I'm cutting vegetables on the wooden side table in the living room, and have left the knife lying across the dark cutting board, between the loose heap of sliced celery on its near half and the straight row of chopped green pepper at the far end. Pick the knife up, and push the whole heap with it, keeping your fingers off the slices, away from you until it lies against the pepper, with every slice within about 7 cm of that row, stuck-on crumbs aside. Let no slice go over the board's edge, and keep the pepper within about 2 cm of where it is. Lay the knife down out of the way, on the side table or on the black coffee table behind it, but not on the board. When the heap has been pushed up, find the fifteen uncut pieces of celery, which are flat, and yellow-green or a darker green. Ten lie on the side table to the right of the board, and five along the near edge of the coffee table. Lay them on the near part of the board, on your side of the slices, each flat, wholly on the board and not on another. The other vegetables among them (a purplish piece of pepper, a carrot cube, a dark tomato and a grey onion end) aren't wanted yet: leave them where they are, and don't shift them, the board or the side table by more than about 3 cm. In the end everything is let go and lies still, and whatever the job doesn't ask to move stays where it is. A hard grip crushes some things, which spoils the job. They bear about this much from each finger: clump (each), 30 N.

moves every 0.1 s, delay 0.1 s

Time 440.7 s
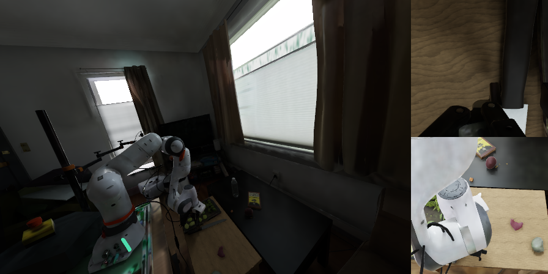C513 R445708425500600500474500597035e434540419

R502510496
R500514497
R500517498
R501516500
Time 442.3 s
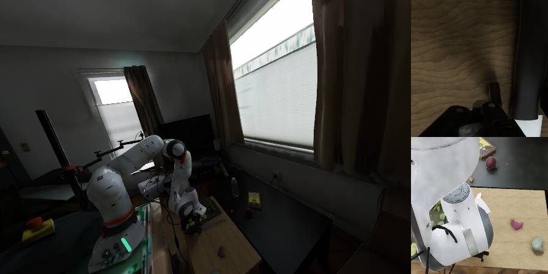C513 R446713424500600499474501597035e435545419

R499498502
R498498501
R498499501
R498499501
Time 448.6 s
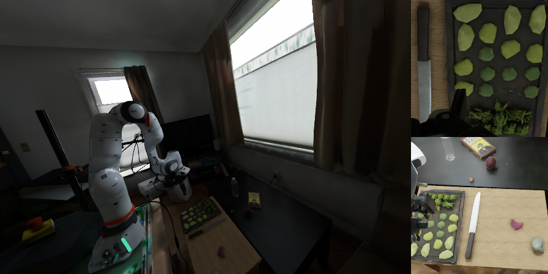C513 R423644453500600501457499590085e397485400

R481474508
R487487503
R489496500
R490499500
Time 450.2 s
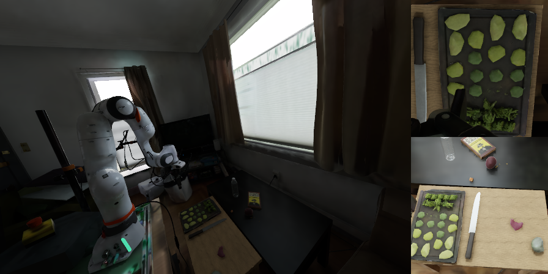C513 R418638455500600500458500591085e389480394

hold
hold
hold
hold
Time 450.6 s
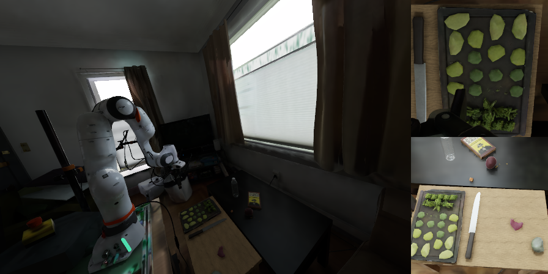C513 R418637455500600500458500591085e389480394

hold
hold
hold
hold
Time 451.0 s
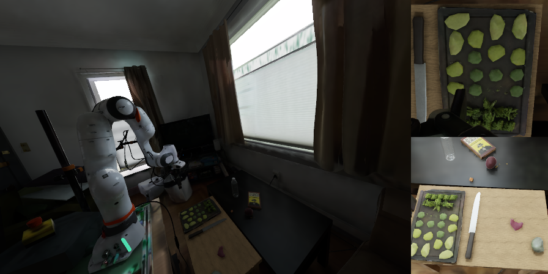C513 R418637455500600500458500591085e389480394

done
